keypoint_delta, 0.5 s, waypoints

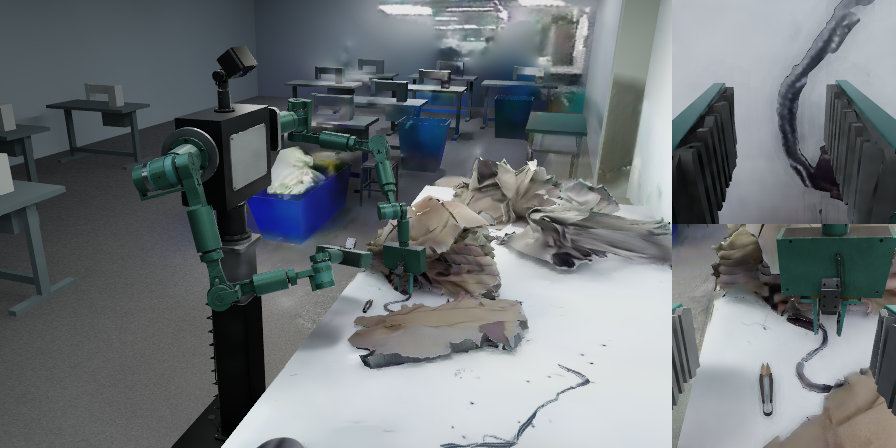R 71 743 1743, 40 34 85, 91 0 -42, 62. L 254 960 1948, 7 100 -5, -82 8 57, 33. Camera 1015, 0 34 94, 100 0 0

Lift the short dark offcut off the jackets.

R499502500504500497495501501 L508533513500501501499501501
